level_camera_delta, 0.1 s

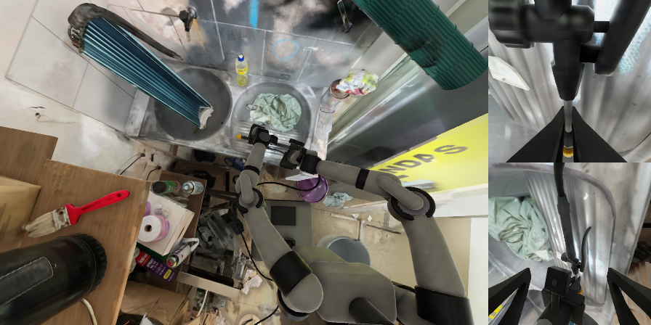R 184 900 185, -10 89 44, -34 38 -86, 84. L 21 1002 269, -22 98 0, -24 -6 -97, 7. Camera 985, -2 99 14, 100 2 0

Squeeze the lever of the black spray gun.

R500500500500500500501 L501507499501501500493
